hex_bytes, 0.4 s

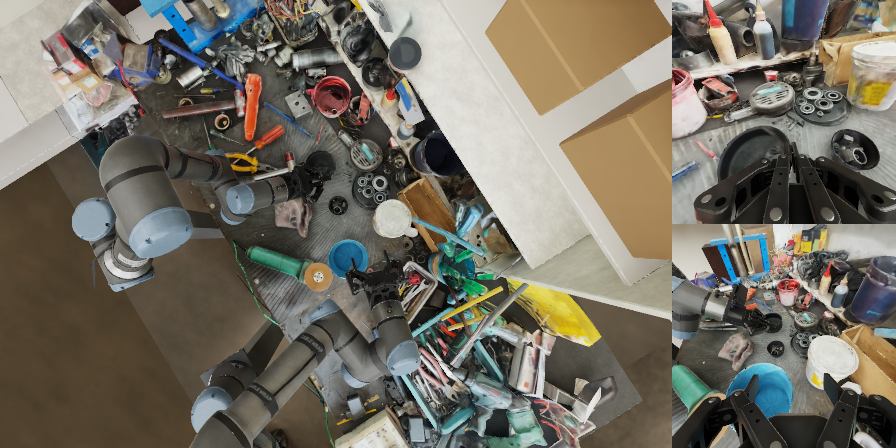R 74 1076 -53, -21 66 72, 97 6 23, 87. L -48 1226 181, 74 61 27, 31 5 -95, 6. Camera 1261, -1 100 3, 100 1 0

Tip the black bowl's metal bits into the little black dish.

80080080080080080000080E7FE7F37FE801802B4B
